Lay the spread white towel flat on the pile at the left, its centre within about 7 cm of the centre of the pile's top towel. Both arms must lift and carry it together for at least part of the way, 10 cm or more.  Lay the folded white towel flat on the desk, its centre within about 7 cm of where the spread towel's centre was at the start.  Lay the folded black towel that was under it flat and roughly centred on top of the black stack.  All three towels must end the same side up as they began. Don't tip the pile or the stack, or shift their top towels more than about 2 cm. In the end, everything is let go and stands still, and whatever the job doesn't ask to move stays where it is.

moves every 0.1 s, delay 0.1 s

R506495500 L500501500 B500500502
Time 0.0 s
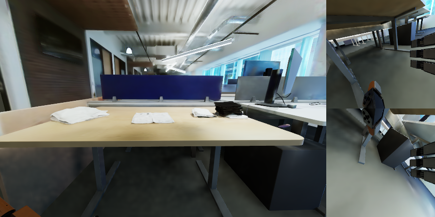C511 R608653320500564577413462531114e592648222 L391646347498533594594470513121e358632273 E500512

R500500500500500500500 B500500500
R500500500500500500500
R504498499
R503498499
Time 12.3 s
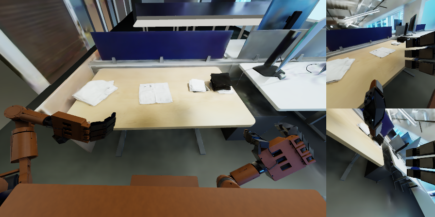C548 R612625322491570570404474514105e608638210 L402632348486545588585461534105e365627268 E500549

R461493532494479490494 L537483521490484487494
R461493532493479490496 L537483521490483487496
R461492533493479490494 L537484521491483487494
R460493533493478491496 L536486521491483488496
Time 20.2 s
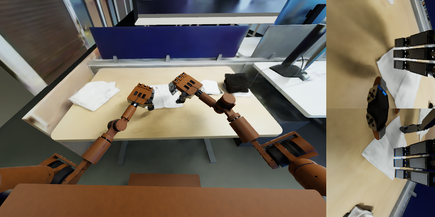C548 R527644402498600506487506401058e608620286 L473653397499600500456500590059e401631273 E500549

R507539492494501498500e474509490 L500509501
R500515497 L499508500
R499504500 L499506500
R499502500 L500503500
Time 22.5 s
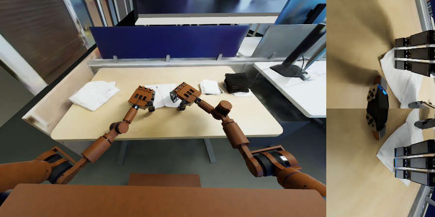C548 R529657401499600501486501401058e596624282 L475658398503600501456500590058e398629276 E500549

L499502500
L499503500
L499503500
L499502500
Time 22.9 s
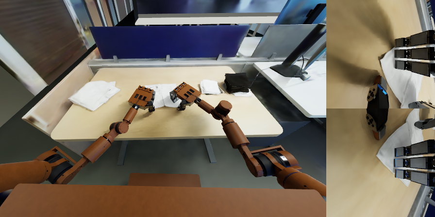C548 R528657401499600501486501401058e596624282 L475658398503600501456500590059e398629276 E500549

L499502500
L499502500
R502505499500500499489 L499502498500501502489
R503508499500500499489 L499503496500501502489
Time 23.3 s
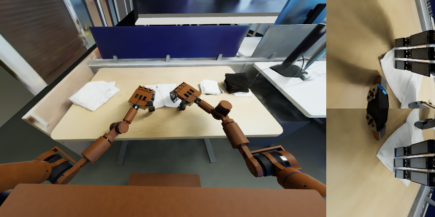C548 R528658401499600501486501401045e596624282 L475658398502600501456500590045e397629276 E500549

R502507501500500499492 L499504499500500501491
R501504503500500500489 L499504502500500500488
R501504503500500500492 L499504503500500501493
R500502503501500499490 L498503503500500501490
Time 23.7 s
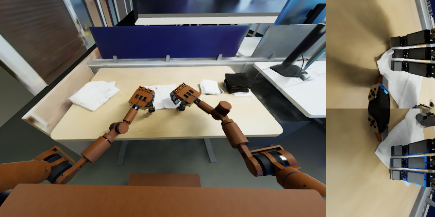C548 R528659401499600501487500401024e595624283 L475659397502600501457500590023e397629277 E500549

R500504502500500499493 L497506502500500502494
R500504503500500500491 L499503502500500501490
R501504502501500500495 L499504501500500501495
R501503501500500500493 L499505501500500501493
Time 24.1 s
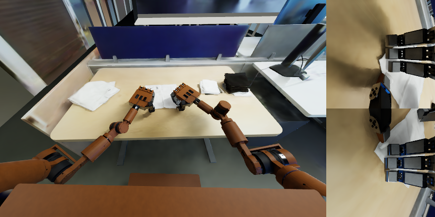C548 R528660402498600501487501401009e594623284 L475660398501600501457500590009e397629277 E500549

R501503501 L499504500
R501502500 L496504501
R501497500 L498498500
R501495500 L498495500
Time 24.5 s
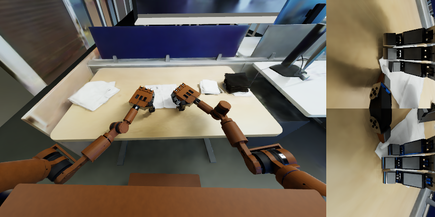C548 R528660402499600501487501401008e595623284 L475660398500600501457499590008e397629277 E500549

R501487500 L499487500
R501480500 L500479500
R501477501 L500476500
R502476501 L500475500
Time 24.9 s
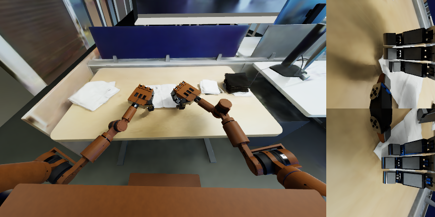C548 R528653401499600499487499401008e596624283 L473654398498600501457498590008e399630275 E500549

R502486501 L501486500
R502497502 L501497499
hold
hold
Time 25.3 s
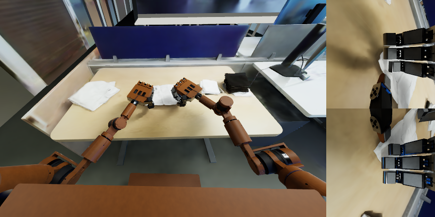C548 R528649402499600501487500401008e598623284 L474650398499600500457499590008e402631273 E500549

hold
hold
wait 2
R500489500501501500500 L500489503501501500500
R500476501502501500500 L500477506
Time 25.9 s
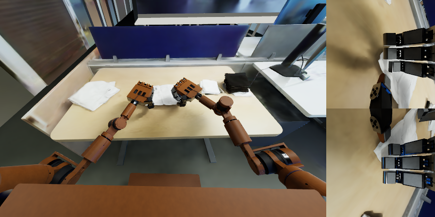C548 R528648401500600500486500401008e598623284 L474649398498600500458499591008e403631274 E500549

R501463504504502499500 L500463509503502500500
R501453505505503499500 L501452511504503499500e505494513
R501451504505503499500 L501450513504503500500
R502451505505503499500 L500450513505503501500
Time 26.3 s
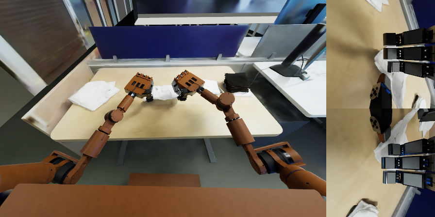C548 R528629402499600505483505402008e599623285 L473630403499600506460494592008e405628278 E500549

R502451505505503499500 L501450513505504500500
R501450506505503500500 L500450514504504500500e510487520
R500450507505503500500e493489512 L500450517504503500500e512484522
R501450508505503499500e492487514 L504449518504504498500
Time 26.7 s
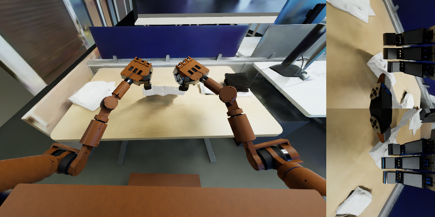C548 R529608405500599512479511403008e596619288 L474608409499599513465488593008e405621288 E500549

R501449510507504499500 L502448522506505500500
R499449510508504499500 L502446524508506499500
R499449512508505499500 L503448524508505499500e459451539
R500471508504503500500 L499468516504503499500e483470521
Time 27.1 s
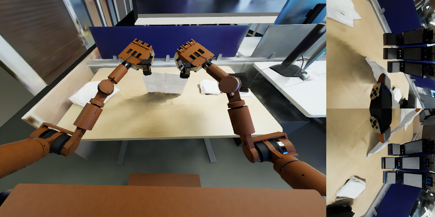C548 R529586409503597522473522406008e591614293 L475587419500597523472477593008e400609301 E500549

R500471508505503500500 L500473515502503497500
R500479506504502500500 L502478513503503498500
R500472508504502499500 L508467515503506496500
R499455512507504499500 L506454525506507498500
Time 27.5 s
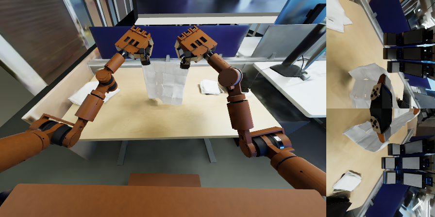C548 R529576412504596527470527408008e587609297 L475576426501596528477473593008e405600307 E500549

R499461511506504500500 L505459522506505498500
R500471508504503500500 L505468515504504498500
R500486504 L502485507502502499500
R500497501 L501496501
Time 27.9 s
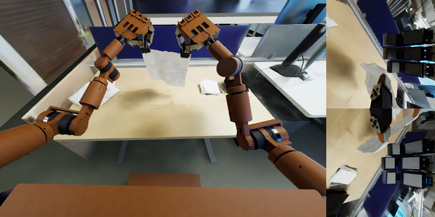C548 R529562416506594534466534412008e584603300 L476562433505594534481467592008e413591311 E500549

hold
hold
B504504505
B508507509
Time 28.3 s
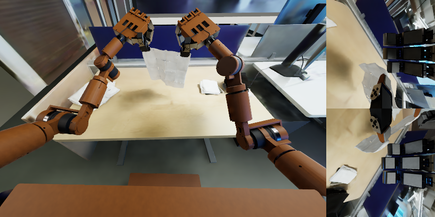C548 R529562416506594534466534412008e583603301 L476562433505594535481467592008e413590311 E500549

B511510513
B514513515
B515514517
B515514517
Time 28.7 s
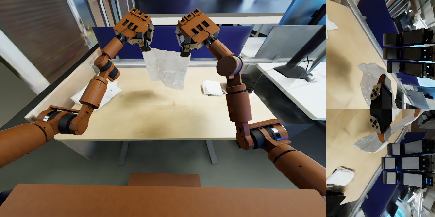C548 R529562416506594534466534412008e584603301 L476562433505594535481467592008e414590311 E500549

B515514517
B515514518
B515514518
B515514518
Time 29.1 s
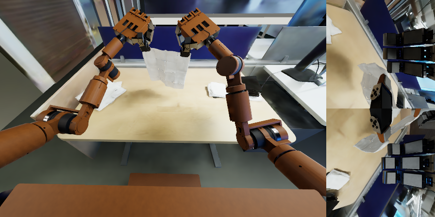C548 R529562416506594534466534412008e584603301 L476562433505594535481467592008e414590311 E500549

B515514518
B515514517
B515514517
B515514517
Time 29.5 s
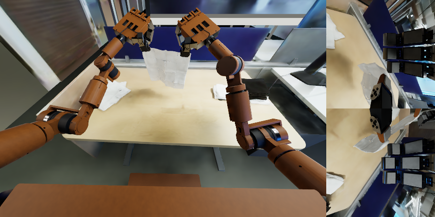C548 R529562416506594534466534412008e584603301 L476562433505594535481467592008e414590311 E500549

B515514518
B515514518
B515513518
B515513518
